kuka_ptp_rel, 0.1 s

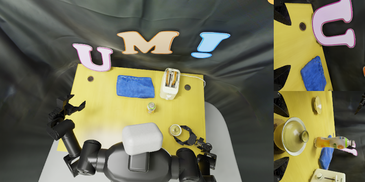R joints 24 -30 -7 -61 -27 -46 76, 230 -294 39, 48 84 -26, 87 -50 0, 92. L joints 12 15 46 -132 -17 54 -80, 381 442 250, 76 -32 -56, -39 -92 -1, 92. Camera 60 15 1384, 34 2 -94, 8 -100 1

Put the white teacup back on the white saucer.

R: PTP_REL {A1 -0.13, A2 0.11, A3 0.11, A4 -0.03, A5 0.24, A6 0.07, A7 -0.22}
